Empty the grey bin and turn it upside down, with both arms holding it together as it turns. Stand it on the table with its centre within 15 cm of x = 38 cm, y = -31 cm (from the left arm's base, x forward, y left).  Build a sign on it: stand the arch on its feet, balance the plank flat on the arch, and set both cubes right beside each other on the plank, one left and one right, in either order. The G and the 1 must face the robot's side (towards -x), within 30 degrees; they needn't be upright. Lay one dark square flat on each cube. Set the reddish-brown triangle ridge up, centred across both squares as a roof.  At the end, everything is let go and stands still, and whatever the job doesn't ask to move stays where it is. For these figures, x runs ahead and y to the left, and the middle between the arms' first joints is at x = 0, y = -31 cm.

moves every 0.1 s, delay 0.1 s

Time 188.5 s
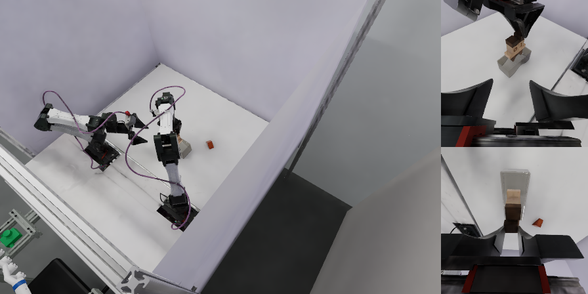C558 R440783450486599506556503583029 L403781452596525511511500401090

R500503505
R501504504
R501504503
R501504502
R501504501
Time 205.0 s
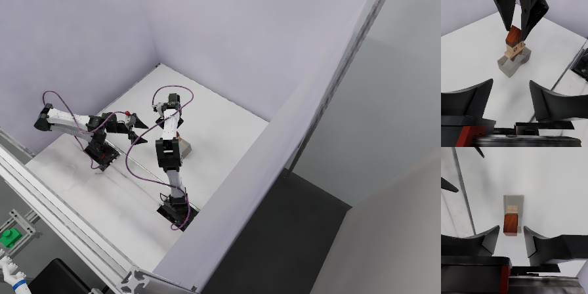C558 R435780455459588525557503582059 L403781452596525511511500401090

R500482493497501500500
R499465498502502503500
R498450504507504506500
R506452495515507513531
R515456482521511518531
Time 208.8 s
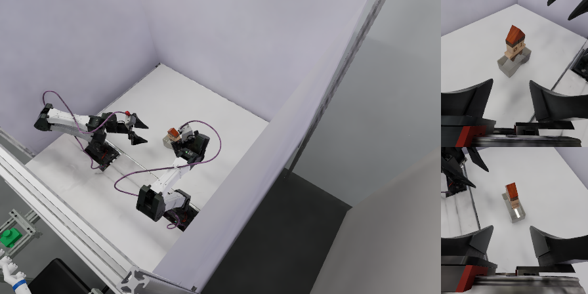C558 R455770426450544575584502554090 L403781452596525511511500401090

hold
hold
hold
hold
hold
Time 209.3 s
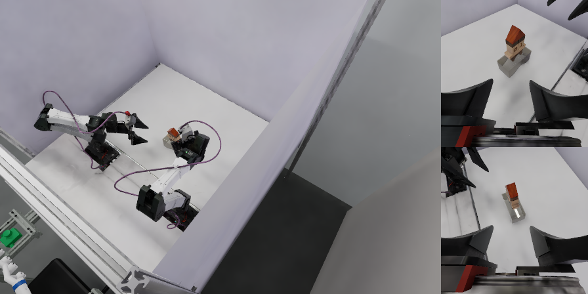C558 R455770426450544575584502554090 L403781452596525511511500401090

done
